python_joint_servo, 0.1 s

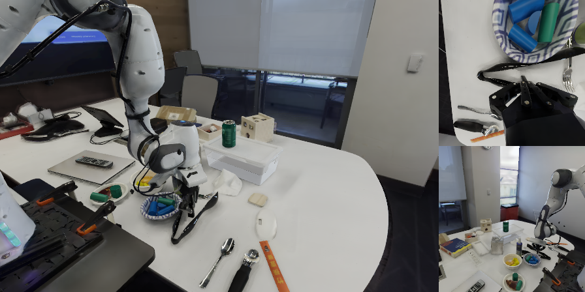R joints -27 47 0 -129 -11 176 57, 435 -205 28, -1 0 -100, 96 27 -1, 0. Camera -72 -651 614, 76 48 -43, 53 -85 -2
arm.servo_j([-0.471, 0.822, -0.002, -2.257, -0.188, 3.079, 0.998])
arm.gripper.move(0.000)

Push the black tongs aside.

arm.servo_j([-0.506, 0.862, 0.009, -2.209, -0.189, 3.069, 0.977])
